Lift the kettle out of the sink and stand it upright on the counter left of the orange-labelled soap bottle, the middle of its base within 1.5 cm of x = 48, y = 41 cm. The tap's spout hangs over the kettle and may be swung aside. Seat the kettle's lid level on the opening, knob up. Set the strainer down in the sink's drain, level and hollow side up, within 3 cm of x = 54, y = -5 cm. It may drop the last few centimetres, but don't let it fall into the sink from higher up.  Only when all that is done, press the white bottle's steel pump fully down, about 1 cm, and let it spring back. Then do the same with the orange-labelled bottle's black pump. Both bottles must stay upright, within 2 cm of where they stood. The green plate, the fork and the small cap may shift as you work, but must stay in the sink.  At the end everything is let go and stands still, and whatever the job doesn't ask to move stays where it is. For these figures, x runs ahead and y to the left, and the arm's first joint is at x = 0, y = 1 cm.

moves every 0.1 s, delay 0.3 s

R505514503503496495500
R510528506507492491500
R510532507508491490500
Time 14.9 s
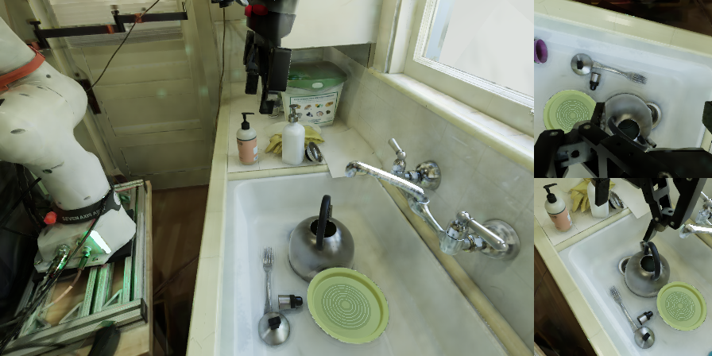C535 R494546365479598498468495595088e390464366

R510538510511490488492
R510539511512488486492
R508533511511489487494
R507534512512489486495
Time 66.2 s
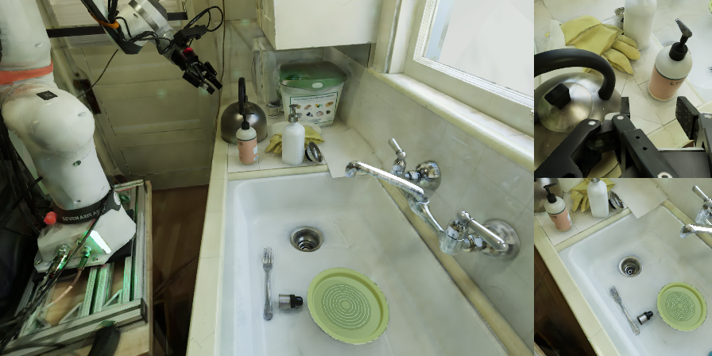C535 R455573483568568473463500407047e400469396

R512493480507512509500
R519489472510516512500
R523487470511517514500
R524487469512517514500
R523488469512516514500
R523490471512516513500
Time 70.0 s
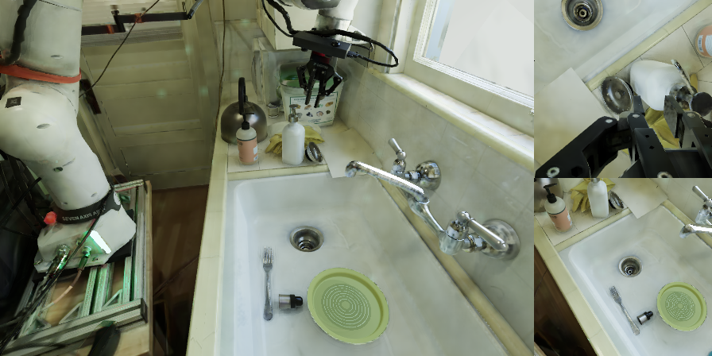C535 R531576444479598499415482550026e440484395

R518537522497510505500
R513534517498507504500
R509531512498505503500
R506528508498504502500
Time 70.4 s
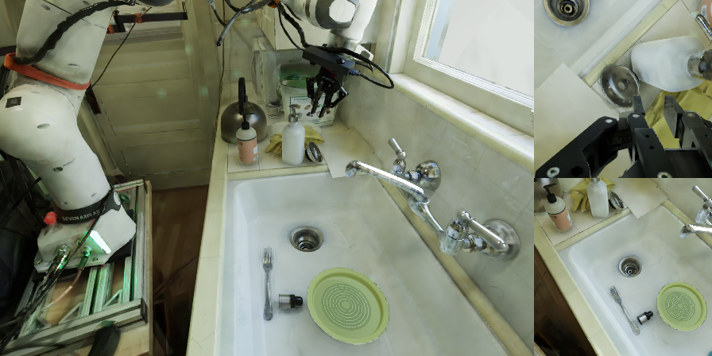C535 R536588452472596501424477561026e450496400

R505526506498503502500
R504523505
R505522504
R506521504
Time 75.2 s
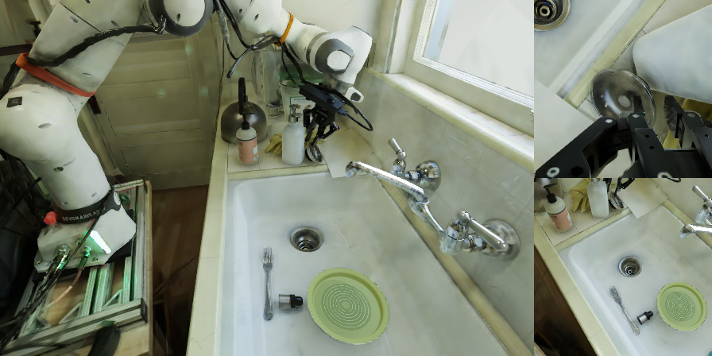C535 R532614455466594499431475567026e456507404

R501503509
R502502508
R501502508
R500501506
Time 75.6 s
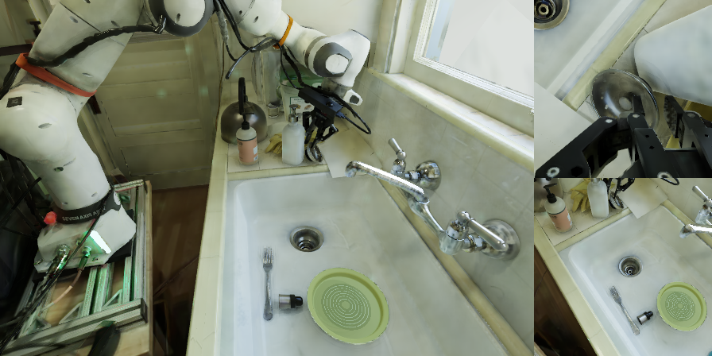C535 R532615455466594500430475568026e456507404

R500500503
hold
hold
hold
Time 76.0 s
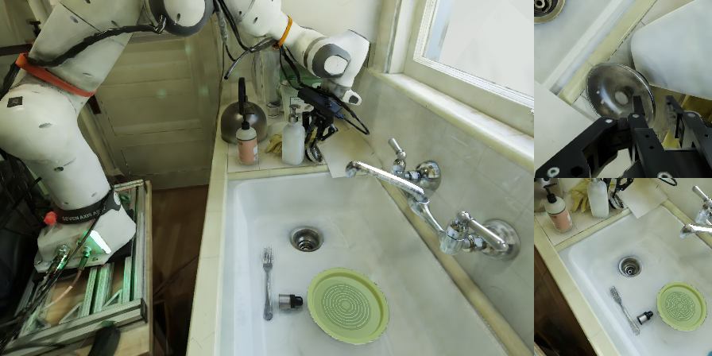C535 R532616457467594502431475568026e455507405

hold
R501500499500500500474
R501500499500500500474
R501500499500500500478
R501500499500500500489
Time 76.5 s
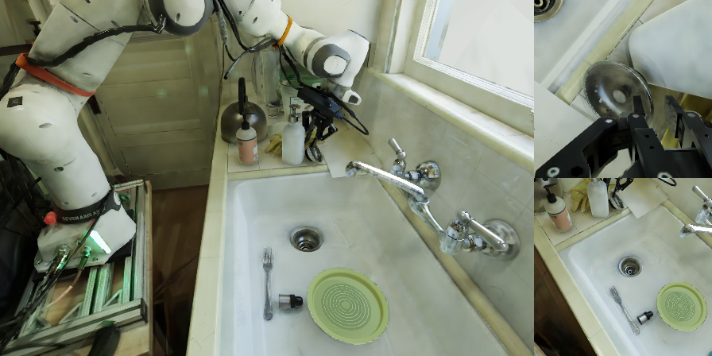C535 R532616457467594502431474568022e455507405

R500501499500500501495
R500501500500499501495
R499501500500499501495
hold
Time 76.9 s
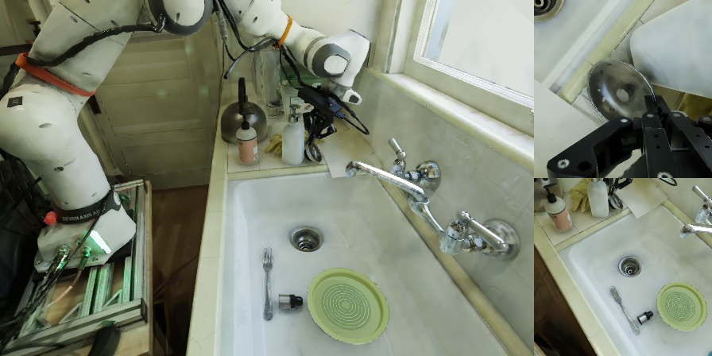C535 R532615457467594502431474568006e455506405

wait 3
R503491500
R507480499
R519469490501496498495
R530461481503492495495
R534461471504488493495
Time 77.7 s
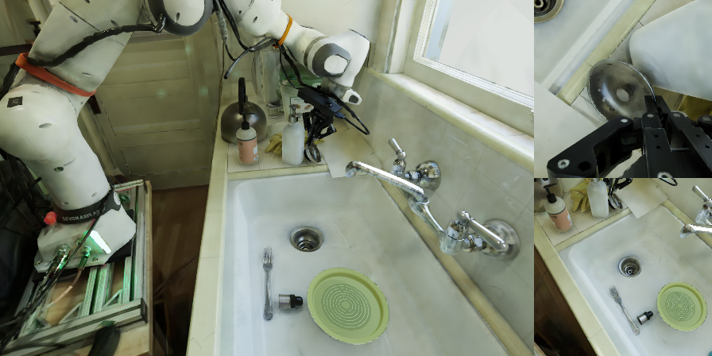C535 R532614457466594502431474567006e455506404

R534463464504486492495
R528470466503486493495
R516477465502484492495
R506483464502481490495
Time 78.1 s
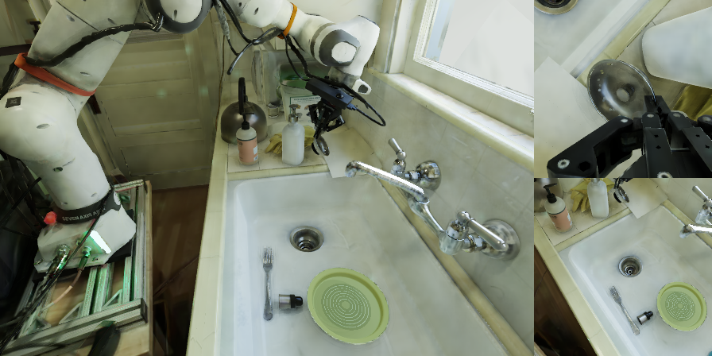C535 R540605452470595504424474559006e456504402

R494490463503478488495
R484493462503476487495
R475494461503476487495
R471494461503476487495
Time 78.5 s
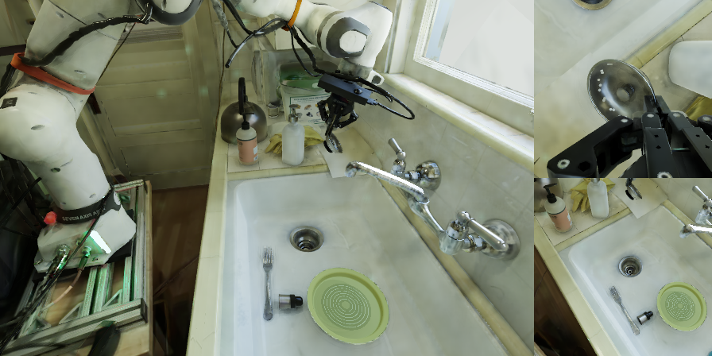C535 R545600442477597504413477544006e453499397

R469494461504475487495
R468494461504475486495
R469498462504475486495
R470503463504476486495
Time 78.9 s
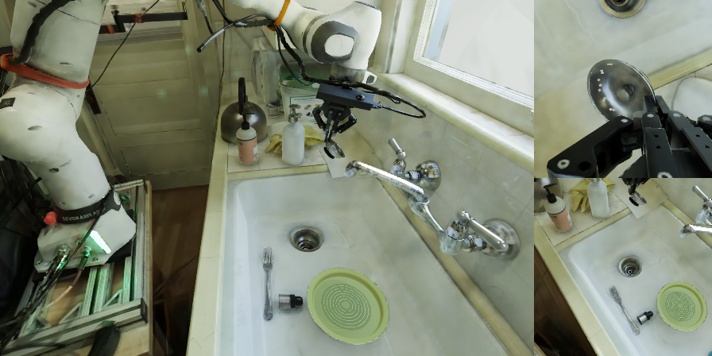C535 R540601432486599505403485521006e446488392

R472513466505477487495
R474521470506479488495
R480518479505484491495
R484522483505486492495
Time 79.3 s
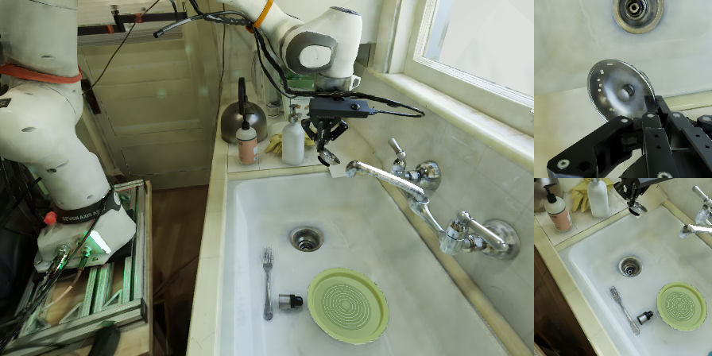C535 R533604421495600508400495497005e438480386

R488525487506487492495
R490529488507487492495
R491534486507487492495
R492538486507487492495
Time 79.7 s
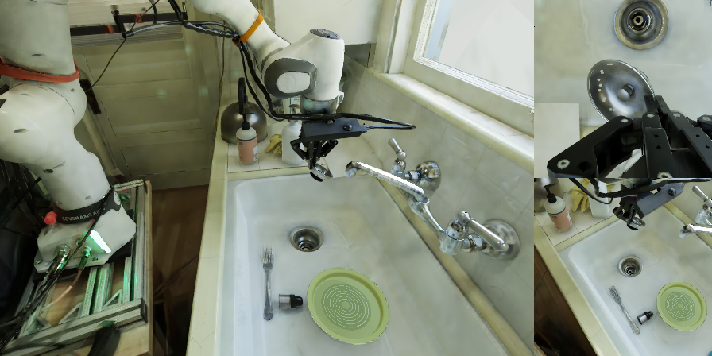C535 R527613414499599512402501481005e437478382

R494541486506487493495
R498529492504490494495
R500529492505490494495
R500530493506490493495
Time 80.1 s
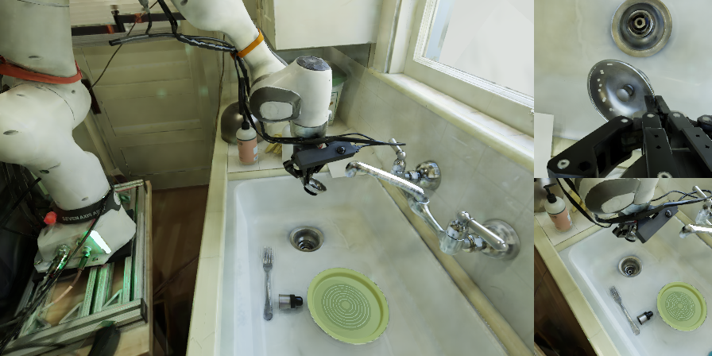C535 R522625408502598519405508469005e440480379

R498535490506488493495
R500528492505491494495
R501530492504492494495
R502532493505491494495
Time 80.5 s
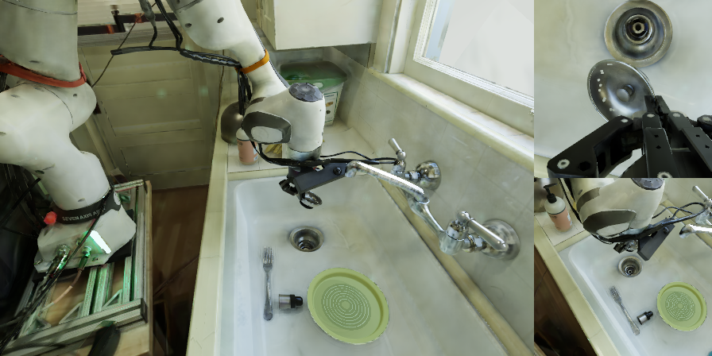C535 R519635404503597524409512460005e446484375

R502535494505491494495
R503529495505493494495
R506527497504496495495
R510522501503498496495
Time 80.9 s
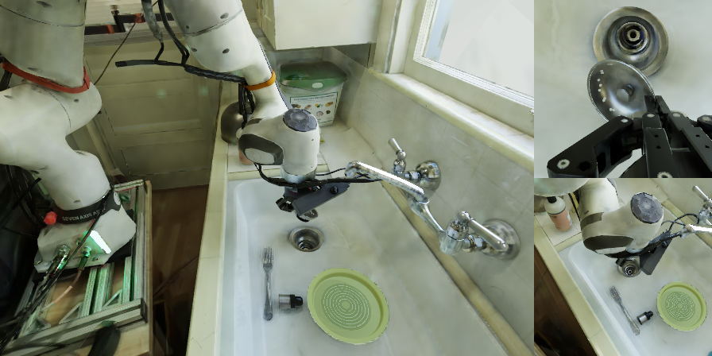C535 R517645400503596528414516452005e452490368

R513519504502499496495
R516516506502499496495
R516513506501499496495
R516511505501499496495
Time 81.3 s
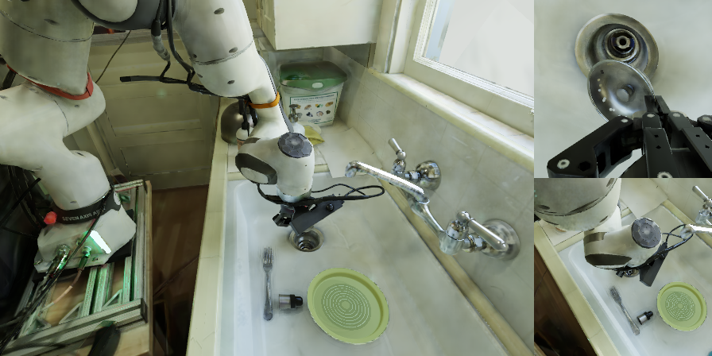C535 R514654397503595530416518450005e457496363

R516509504501500496495e508516485
R515508503501500496495e508515484
R515508503502500497495
R514508503502501497495
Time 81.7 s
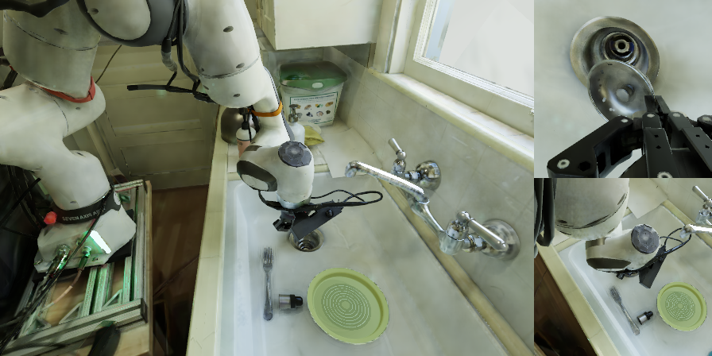C535 R515658398503595530416519449005e459500361

R515504504502502497495
R515501506501502497495
R515499507501501497495
R515497506501501497495
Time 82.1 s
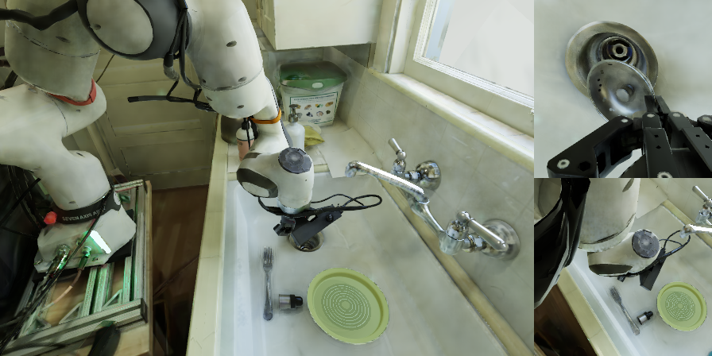C535 R514661397503595531417519448005e461502359

R515497506501501497495
R514497506501501497495
R512497505
R507499503
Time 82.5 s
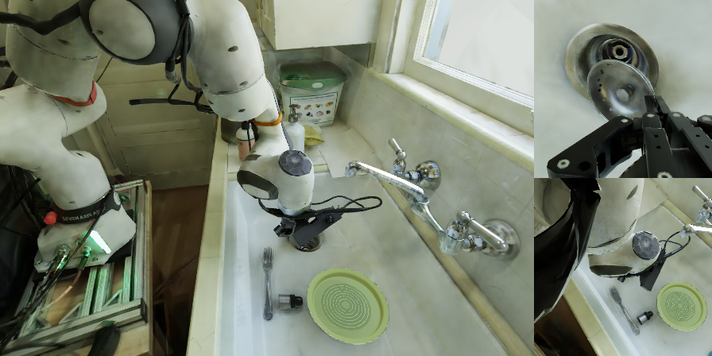C535 R515661397503595531417520448005e461503358

R503500501
hold
hold
hold
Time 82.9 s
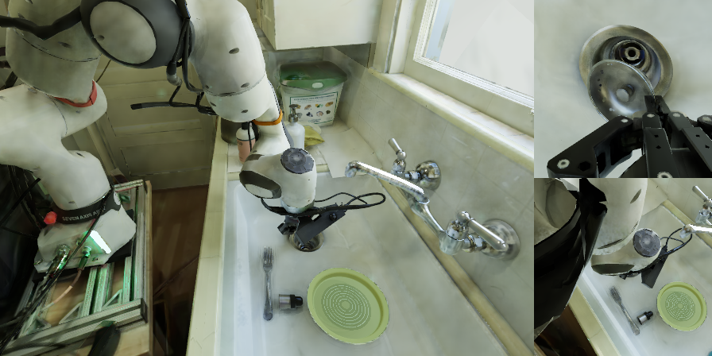C535 R518661398506595532417522449005e461504357

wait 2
R501507500500500498495
R501513500500500497495
R501517501500499496495
R500519501501499496495
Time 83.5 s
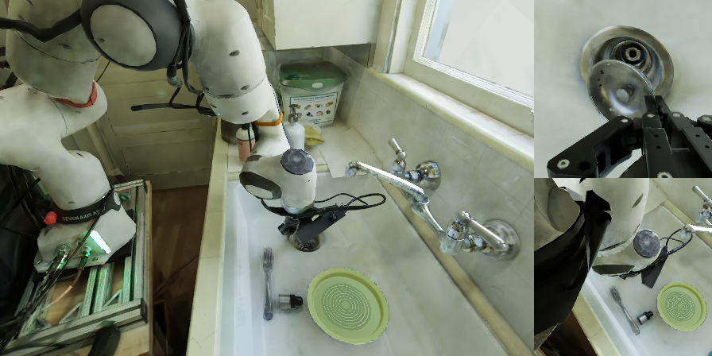C535 R518661398506595532417523449005e462505357

R501518501501498496495
R502515500501498497495
R503513499501497497495
R503510499501497497495
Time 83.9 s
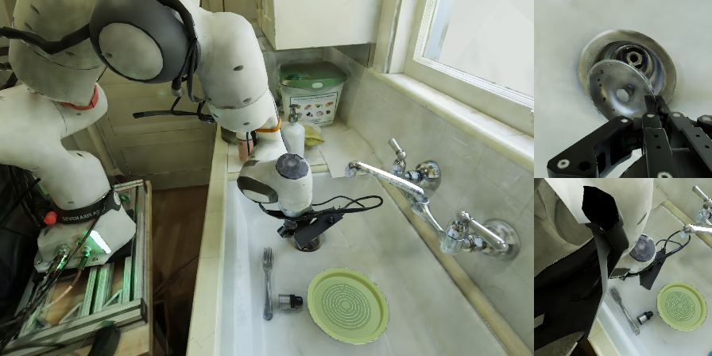C535 R518665399510594532417525451005e464509355

R502510499500497498495
R501511499500497498495
R500509499500497499495e503509494
R500507499500497499495
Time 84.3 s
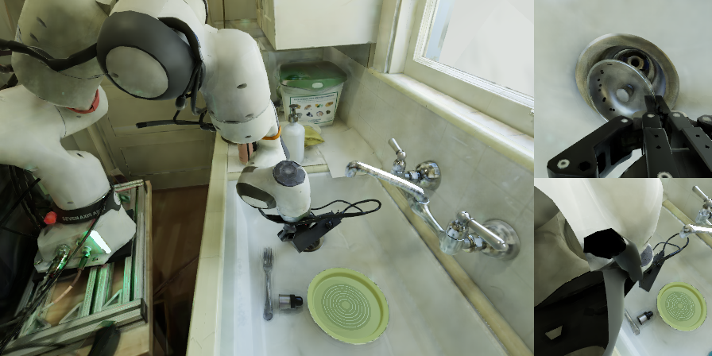C535 R519668399512594533417527451005e465513353

R500505498
R499503496
R500502497
R499501498
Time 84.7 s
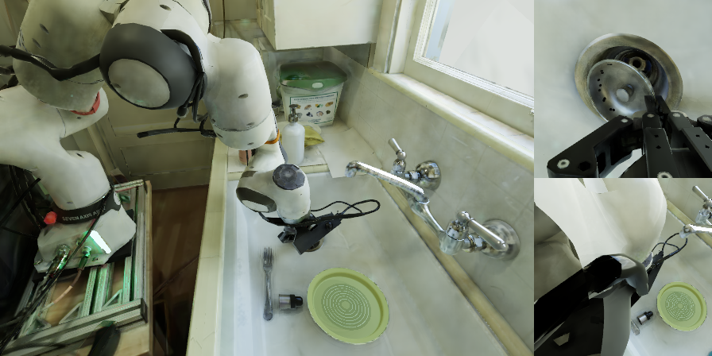C535 R519670400512593533419528449005e466515352

R499501498
R499501498
R499501498
R499501498
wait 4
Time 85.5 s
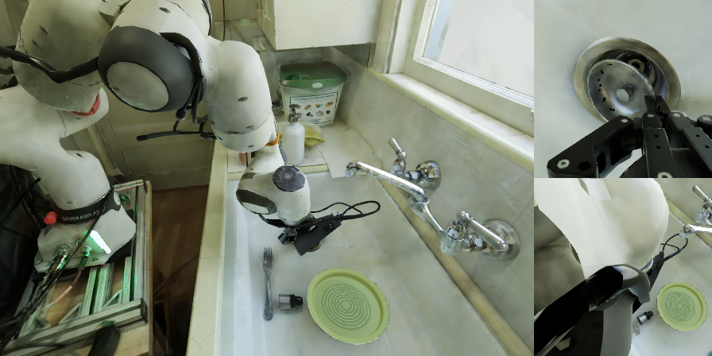C535 R519670399512594533419528449005e466515351

hold
R500500501500500500514
R500500501500500500513
R500500501500500500513
hold
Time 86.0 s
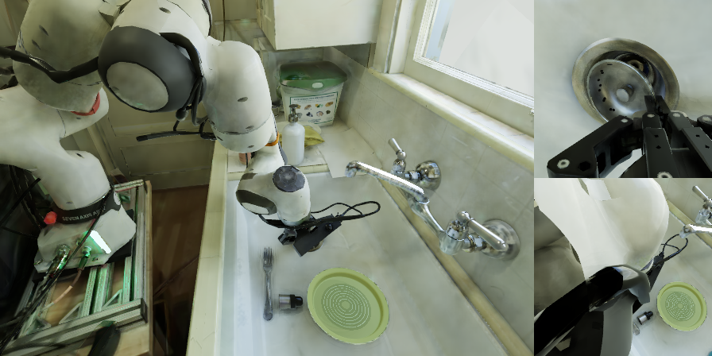C535 R519670399512594533419528449006e466515351

hold
hold
hold
hold
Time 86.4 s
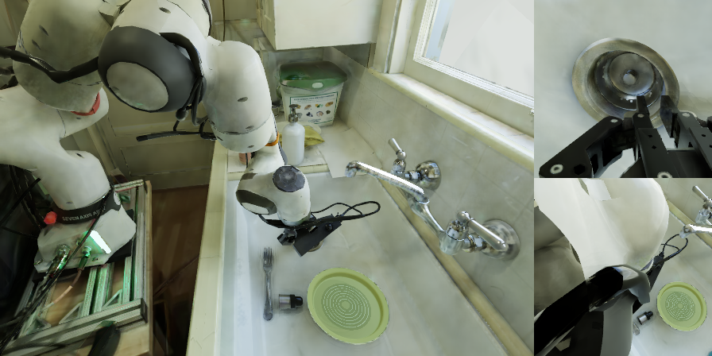C535 R519670399512594533419528449019e466515352

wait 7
R498477504495504503500
R496454508490508506500
R495432513487509507500
R492414517487509508500
R490427512491506506500
R486426508494505505500
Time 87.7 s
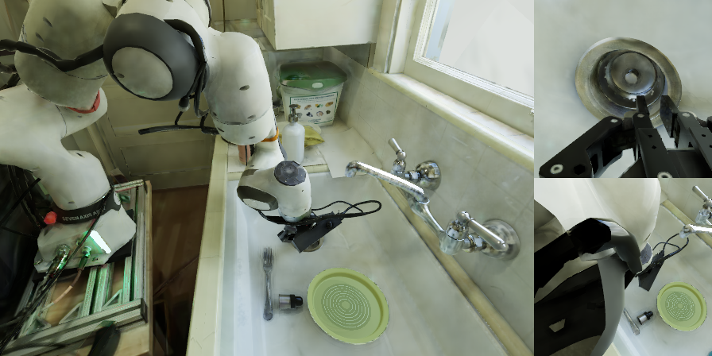C535 R520666400510596527415523452019e463508360

R484429503495505505500
R484426502496505505494
R485420507496504504494
R484416511497502504493
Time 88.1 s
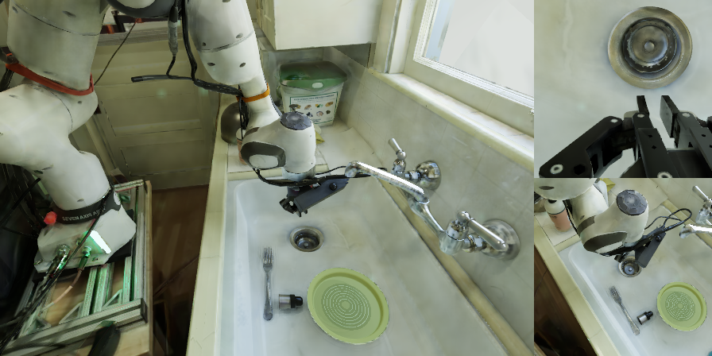C535 R521645407508598519412516455019e452491377

R483415511497502504500
R483416510497502504500
R483418509496502503500
R484419510496502503500
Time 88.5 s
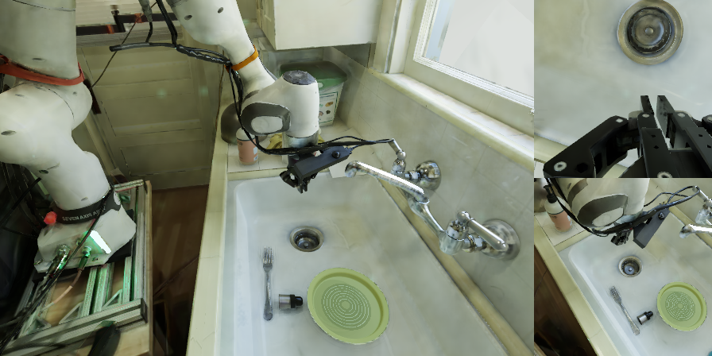C535 R522625411507598516411513457011e439480380

R487420511496502503500
R489420512497502503493
R492421513497502503493
R493427518497502503493
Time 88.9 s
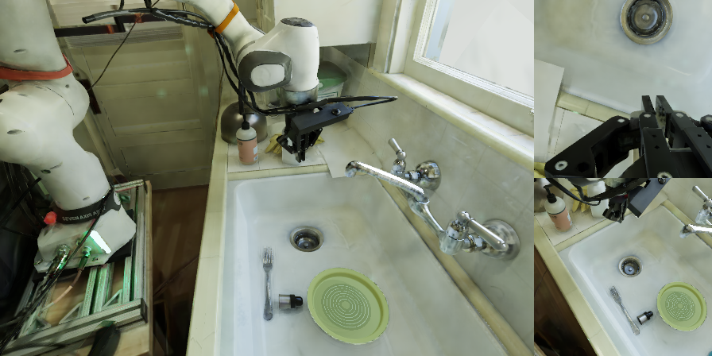C535 R520599417505599512409510459010e422470380

R494432524496502504500
R494444536496502504500
R496454546496502504500
R497470550497502504500
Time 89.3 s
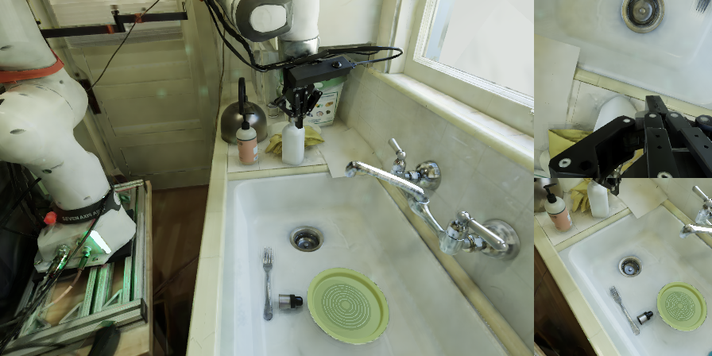C535 R519576422504599510408508462000e412467379

R499481550497502504500
R502490548497501505500
R504497534498501504500
R505502534498501504500
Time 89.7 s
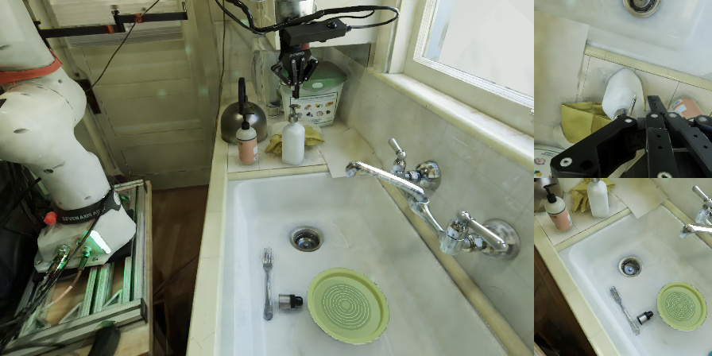C535 R517563436503600506407505464000e411467380

R504506533498501504500
R503506533498500504500
R501512525498500504500
R501516515499499503500
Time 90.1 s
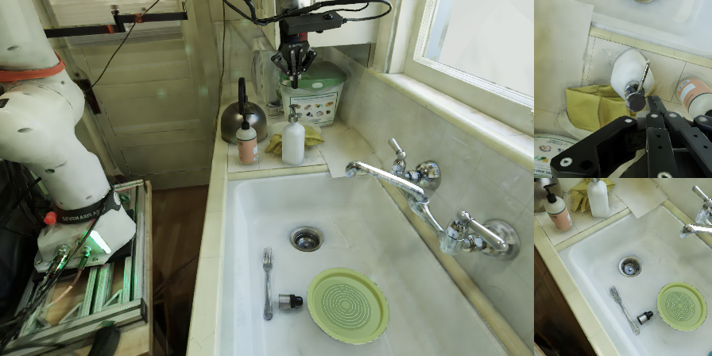C535 R518562447502600505406503466000e416469383

R501518506499499503500
R501516503
R502513503
R502512503
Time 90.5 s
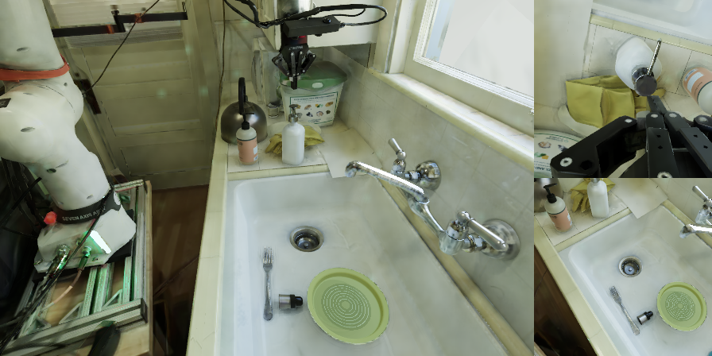C535 R518566452500600503406501466000e421471386

R501511503
R501511503
R500512503
R499509503
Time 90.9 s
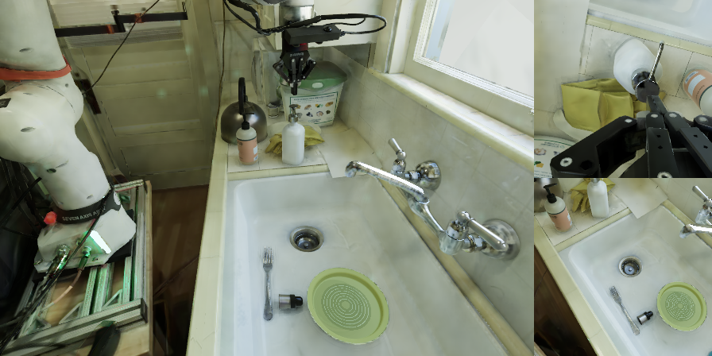C535 R518570452499600503406500466000e423472387

R498507502
R498505502
R498503501
R498503501
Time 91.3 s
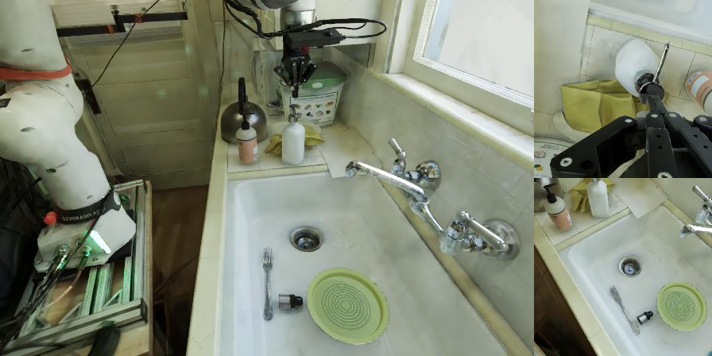C535 R519572453499600503406500466000e424472387

R498503501
R498503501
R498502500
R499501499
hold
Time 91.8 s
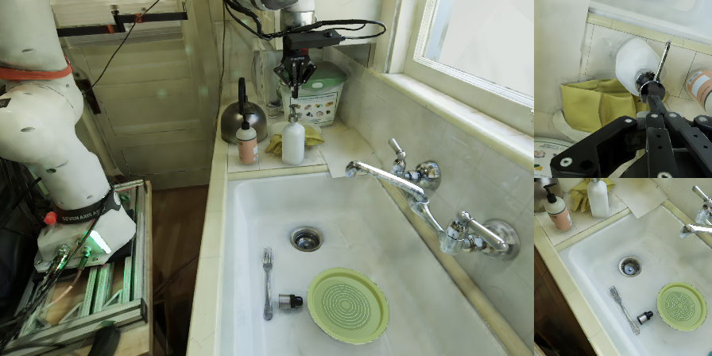C535 R519572453499600503406500466000e424472387

R501500498
hold
hold
hold
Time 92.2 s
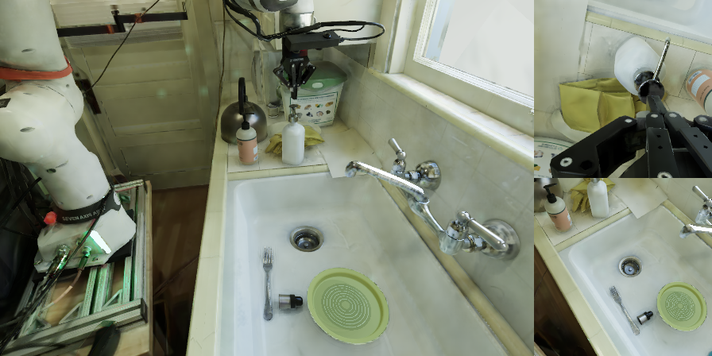C535 R518573453499600503406500466000e424472387

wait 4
R499507498
R498515496
R497522496
R497525496
